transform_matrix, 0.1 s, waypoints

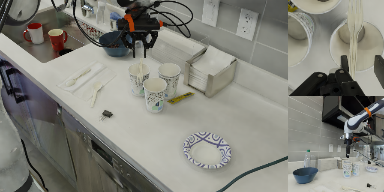R 579 72 183, 2 -2 -100, -70 72 -3, 36. Camera -94 -645 782, 54 56 -63, 72 -70 -1
matrix: -0.716 -0.698 0.016 0.579 -0.698 0.716 -0.022 0.072 0.004 -0.027 -1.000 0.183; gripper: 0.036

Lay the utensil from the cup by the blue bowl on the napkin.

matrix: -0.717 -0.697 -0.002 0.576 -0.697 0.717 -0.002 0.075 0.003 0.000 -1.000 0.183
